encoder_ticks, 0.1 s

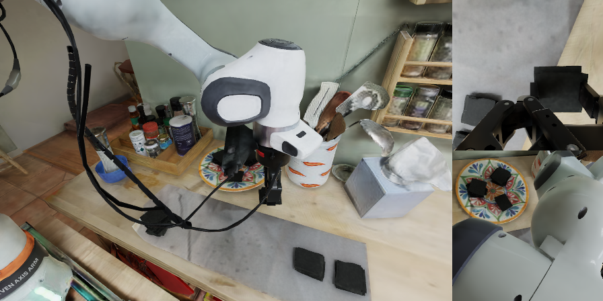R joints -22 17 -25 -120 13 135 9, 406 -416 108, 1 1 -100, 91 42 1, 49. Camera 34 -536 524, 68 44 -58, 49 -87 -7
1802,2241,1763,686,2194,3588,2151,49

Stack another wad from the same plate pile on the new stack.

1742,2309,1730,762,2229,3561,2179,34
